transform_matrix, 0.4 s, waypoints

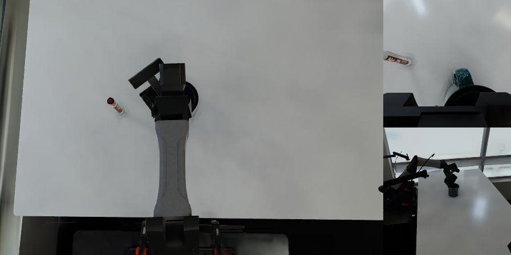R 528 29 68, 36 29 -89, 61 -79 -1, 36. Camera 325 -28 915, 17 -1 -98, -3 -100 1
matrix: 0.709 0.607 0.359 0.528 0.534 -0.794 0.289 0.029 0.460 -0.013 -0.888 0.068; gripper: 0.036

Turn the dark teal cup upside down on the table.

matrix: 0.694 0.612 0.378 0.523 0.536 -0.790 0.296 0.029 0.480 -0.003 -0.877 0.067; gripper: 0.037
